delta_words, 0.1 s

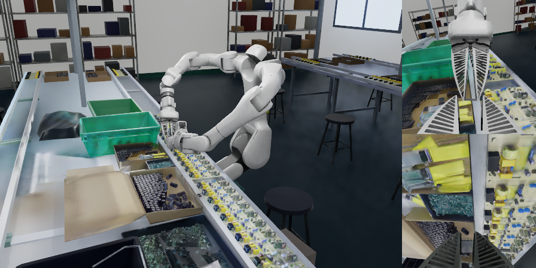R -160 680 1764, 8 73 -68, 95 14 27, 19. L -147 665 1719, -30 32 90, 95 14 27, 37. Camera 826, 0 34 94, 100 0 0

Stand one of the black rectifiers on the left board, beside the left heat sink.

R right 0 tipaway 0 close 12 L down 3 away 8 tipaway 0 open 1
